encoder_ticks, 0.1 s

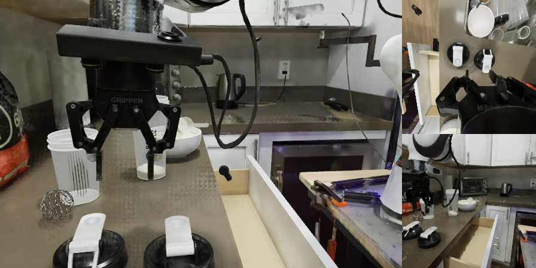R joints 17 17 1 -110 2 132 97, 606 194 120, 6 6 -100, 98 16 7, 62. Camera 525 563 270, -6 -97 -25, -100 6 0
2236,2241,2055,792,2075,3552,3154,62

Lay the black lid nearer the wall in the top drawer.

2256,2348,2058,941,2054,3465,3177,62
